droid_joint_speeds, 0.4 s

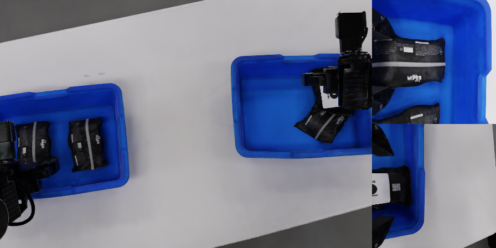R joints -33 -36 25 -77 -86 58 -56, 534 -345 82, 36 -21 -91, -23 -96 14, 92. L joints -28 45 -32 -80 64 56 14, 500 353 20, 43 -3 -90, -8 -100 0, 68. Camera 219 66 1060, 27 -6 -96, -22 -98 0

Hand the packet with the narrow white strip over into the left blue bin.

[-0.06, 0.05, 0.19, 0.28, 0.27, -0.10, 0.38, 0.11, 0.02, 0.10, 0.15, -0.24, 0.24, 0.21, 0.20, 0.19]
